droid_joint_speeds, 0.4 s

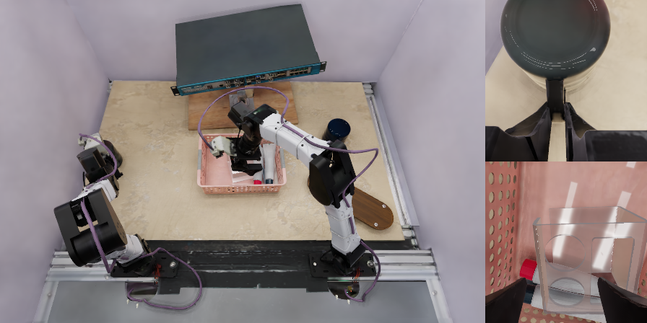R joints 40 122 107 -66 -16 -61, 315 -12 91, -10 30 -95, 98 22 -3, 71. L joints 28 80 29 15 0 0, 311 466 53, 70 37 -61, 46 -89 0, 14. Camera -160 17 970, 48 -1 -88, 0 -100 1

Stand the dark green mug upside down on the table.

[0.00, 0.00, -0.09, 0.09, 0.00, 0.01, 0.20, -0.01, 0.04, -0.02, 0.06, -0.02, -0.02, 1.00]
